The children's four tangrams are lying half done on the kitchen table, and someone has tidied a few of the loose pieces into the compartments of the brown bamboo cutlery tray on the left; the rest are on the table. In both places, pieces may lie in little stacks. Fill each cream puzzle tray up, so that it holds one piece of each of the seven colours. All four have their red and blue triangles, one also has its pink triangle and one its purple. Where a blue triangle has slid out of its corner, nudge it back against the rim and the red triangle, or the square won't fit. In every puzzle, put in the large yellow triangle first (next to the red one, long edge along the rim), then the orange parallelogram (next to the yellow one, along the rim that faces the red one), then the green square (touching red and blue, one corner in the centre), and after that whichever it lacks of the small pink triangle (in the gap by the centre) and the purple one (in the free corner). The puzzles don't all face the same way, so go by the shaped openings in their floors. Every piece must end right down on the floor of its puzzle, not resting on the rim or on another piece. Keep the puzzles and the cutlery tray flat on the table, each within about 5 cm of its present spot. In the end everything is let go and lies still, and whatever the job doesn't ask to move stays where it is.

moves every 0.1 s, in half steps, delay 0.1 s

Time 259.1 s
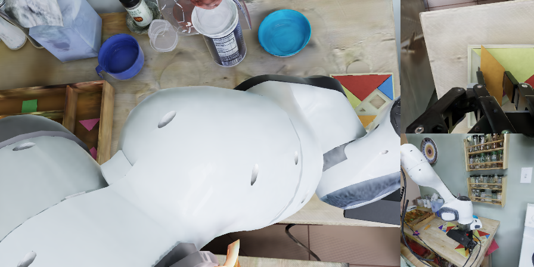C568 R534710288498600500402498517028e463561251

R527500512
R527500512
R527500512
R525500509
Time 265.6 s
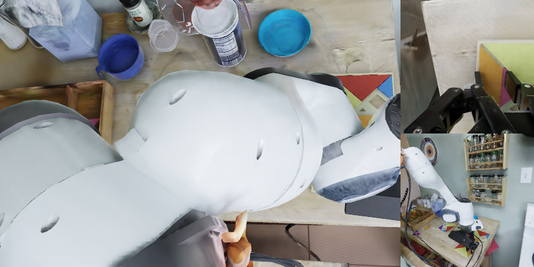C568 R536713291501600501401501517033e464563255

R497500496
R497500496
R497500496
R497500496
R497500496
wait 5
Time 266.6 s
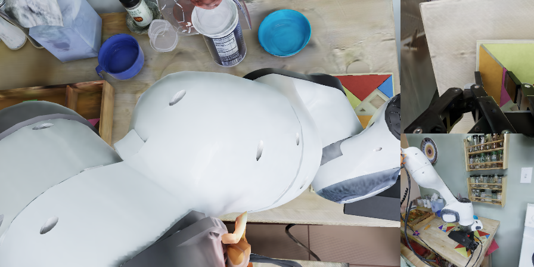C568 R536713291501600501402501518033e464563255

hold
R501496498
R501492498
R501488498
R503482499
R503476499
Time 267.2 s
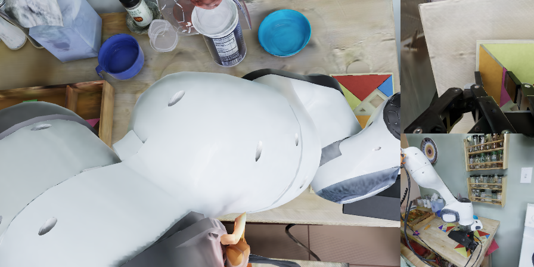C568 R535713290501600500402501518033e464563255

R505472503
R509472505
R510474507
R511478506
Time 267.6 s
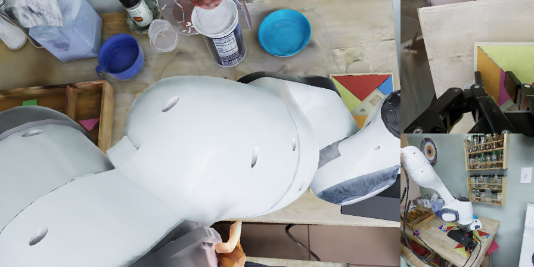C568 R535712290500600499402501517033e463562254

R511482506
R512482507
R512482507
R512484507
